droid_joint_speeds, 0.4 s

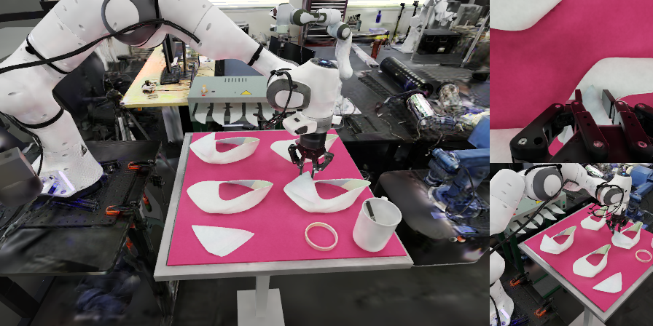R joints 13 56 -23 -74 19 126 106, 750 -43 69, 2 -4 -100, 88 -47 4, 33. Camera 531 -680 632, 2 78 -63, 100 -4 0

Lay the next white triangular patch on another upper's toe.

[0.03, 0.00, -0.03, -0.01, 0.03, 0.01, -0.01, 1.00]
